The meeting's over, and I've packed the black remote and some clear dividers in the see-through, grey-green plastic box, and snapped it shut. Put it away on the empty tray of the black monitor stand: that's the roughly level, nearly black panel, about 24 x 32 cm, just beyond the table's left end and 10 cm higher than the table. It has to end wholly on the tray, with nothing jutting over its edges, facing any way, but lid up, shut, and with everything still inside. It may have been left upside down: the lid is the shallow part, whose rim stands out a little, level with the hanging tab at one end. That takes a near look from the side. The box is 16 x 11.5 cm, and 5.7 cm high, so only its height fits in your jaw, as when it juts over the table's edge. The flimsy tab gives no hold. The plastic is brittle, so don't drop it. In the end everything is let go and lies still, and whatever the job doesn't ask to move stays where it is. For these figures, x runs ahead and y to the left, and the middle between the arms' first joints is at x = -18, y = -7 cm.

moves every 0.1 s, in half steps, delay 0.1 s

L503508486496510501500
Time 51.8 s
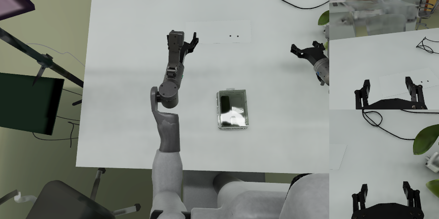C577 R612722358492559581599499510072e617683224 L498690360519525595598497481073e482687218

L506514472493518503500
L505522457489526504500
L511526449487532505500
L507528446486534508500
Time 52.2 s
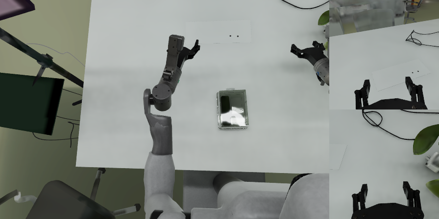C577 R612722358492559581599499510072e617683224 L501693354533531589594497466073e475686216

L509528445486534509500
L510526447488534509500
L514528446488534509500
L516530445487534511500
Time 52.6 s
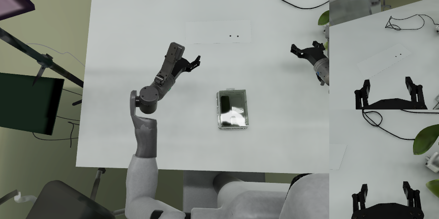C577 R612722358492559581599499510072e617683224 L504698343552540575583498444073e462681214

L516530445487534511500
L516530447490534512500
L519528448492536512500
L520528445492536512500
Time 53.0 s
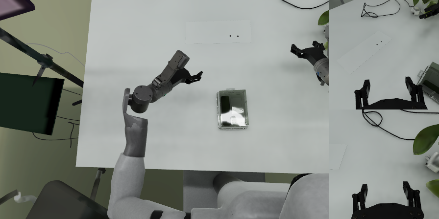C577 R612722358492559581599499510072e617683224 L507704332565550557566498425073e452675215

L519528448492534514500
L519528448493534515500
L521526447493536515500
L521526447495536515500
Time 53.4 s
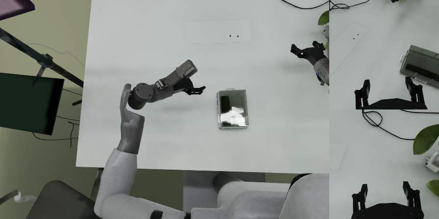C577 R612722358492559581599499510072e617683224 L512709321572559536546499411073e445670219

L523526448495534515500
L523526448497534514500
L522522455498530511500
L513514472498518507500e482476522
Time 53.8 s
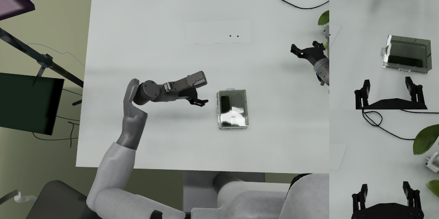C577 R612722358492559581599499510072e617683224 L516714311572566519525500403073e442667223

L510512477498516507500e481474522
L509514478499518509500
L509508484500512506500
L508506486500508504500
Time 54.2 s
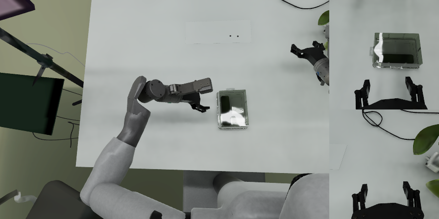C577 R612722358492559581599499510072e617683224 L518717305570571508512500401073e439663227

L507506485500510504500
L509508484500510504500e487480516
L505504492501506502500e484476515
L503504492501506504500
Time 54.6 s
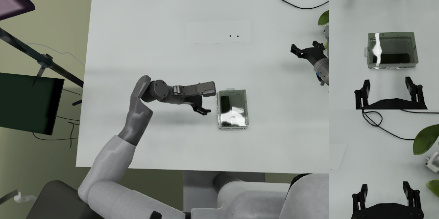C577 R612722358492559581599499510072e617683224 L520718303569572504507500400073e438662229

L505504490501508504500
L508504486501510502500
L507504489499508503500
L504504494e493488511
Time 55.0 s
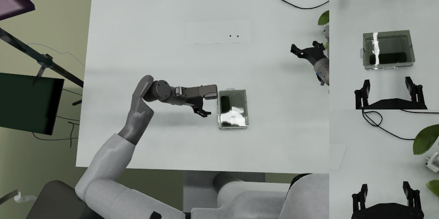C577 R612722358492559581599499510072e617683224 L521719301568574501501500400073e437660230

Le492488507
hold
hold
hold
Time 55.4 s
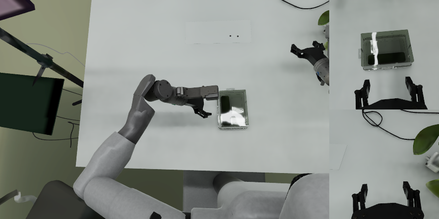C577 R612722358492559581599499510072e617683224 L521720300567574500500500400073e436658232

Le515522488
Le532544477
Le528540479
hold
L496502500
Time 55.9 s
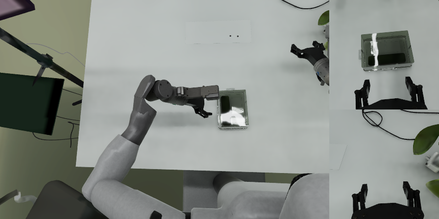C577 R612722358492559581599499510072e617683224 L522719300567574500500500400073e440664229

L496502500
L496502500
hold
hold
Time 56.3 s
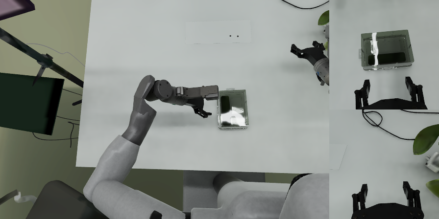C577 R612722358492559581599499510072e617683224 L521720300567574500500500400073e441664229

hold
hold
hold
L519500499
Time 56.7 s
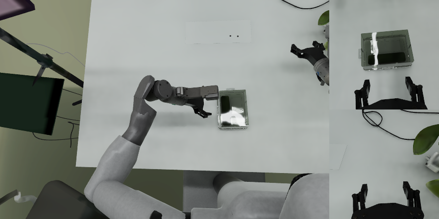C577 R612722358492559581599499510072e617683224 L521720300567574500500500400073e441665229

L538502499
L563500498
L572502498e514504531
L578500498e515502535
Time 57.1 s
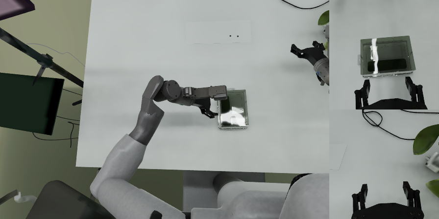C577 R612722358492559581599499510072e617683224 L529721300567575500501499400073e445668231

L574504498
L578504498
L576504497502500499500
L574508498
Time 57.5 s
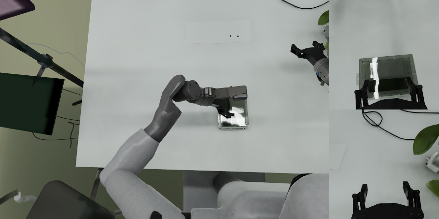C577 R612722358492559581599499510072e617683224 L544722299567575500500500400073e450670237

L574510498
L574512498e542514527
L572518498e543514524
L570526499
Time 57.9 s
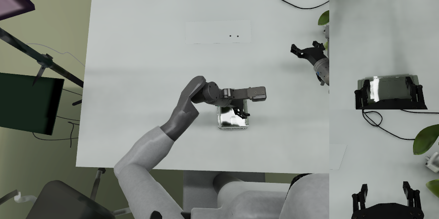C577 R612722358492559581599499510072e617683224 L557724299567575501501500400073e458674240

L568530498
L555542498
L545554500
L517558500
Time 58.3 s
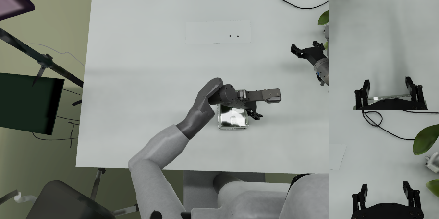C577 R612722358492559581599499510072e617683224 L571731299567574501500500400073e468677243

L495556498
L471536498
L461516498500498500500
L448502505500492500500
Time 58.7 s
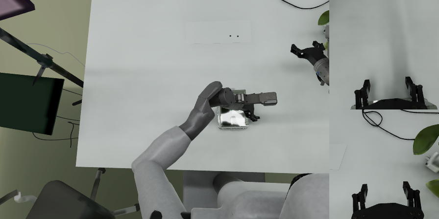C577 R612722358492559581599499510072e617683224 L569740299567574501500500400073e469678242

L441500507500486500500
L429502505500484500500
L426502502500486500500
L424502503500486500500
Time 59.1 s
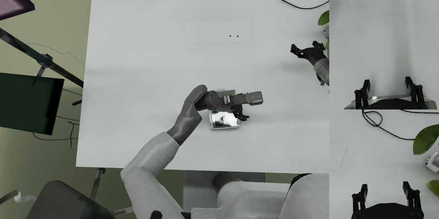C577 R612722358492559581599499510072e617683224 L557740300567574506509500400073e461677236

L425500500500488500500
L424502497500490500500
L424502497500490500500
L424502492501490502500
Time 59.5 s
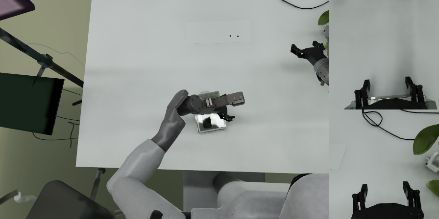C577 R612722358492559581599499510072e617683224 L542740300566574511517500401073e452674229

L424502490501490502500
L426502490500490500500
L426502490498490501500
L424502486498492501500
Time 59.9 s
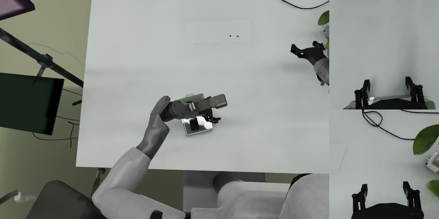C577 R612722358492559581599499510072e617683224 L528740298565574516524500403073e444669221

L426500485501492502500
L424502486501492502500
L425502483500494500500
L425502483500494500500
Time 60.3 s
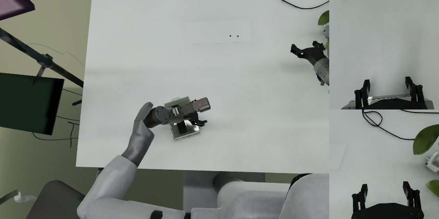C577 R612722358492559581599499510072e617683224 L515740296564574519528500404073e438663216

L424504480499492503500
L424504480499492503500
L426504479500494500500
L426504479500494500500
